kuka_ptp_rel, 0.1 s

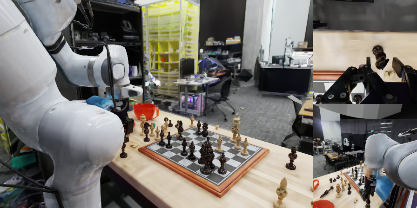R joints 19 -31 25 -165 16 136 29, 256 217 80, 2 -1 -100, 0 100 -1, 44. Camera -104 -389 395, 64 72 -25, 75 -67 -1

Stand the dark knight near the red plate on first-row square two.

PTP_REL {A1 0.02, A2 0.28, A3 0.02, A4 -0.14, A5 -0.02, A6 0.39, A7 0.02}
GRIP(44.7)
